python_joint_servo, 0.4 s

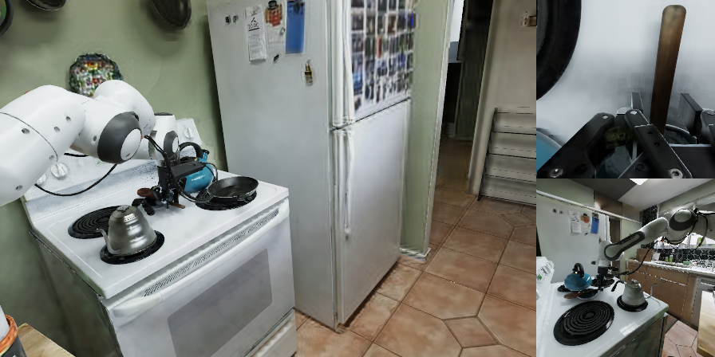R joints 6 62 29 -65 -21 128 -49, 703 347 27, 2 15 -99, -99 16 1, 40. Camera -78 -605 555, 78 51 -37, 52 -85 -8
arm.servo_j([0.111, 1.090, 0.501, -1.133, -0.374, 2.241, -0.861])
arm.gripper.move(0.040)

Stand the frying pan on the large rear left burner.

arm.servo_j([0.088, 1.027, 0.507, -1.192, -0.370, 2.245, -0.859])
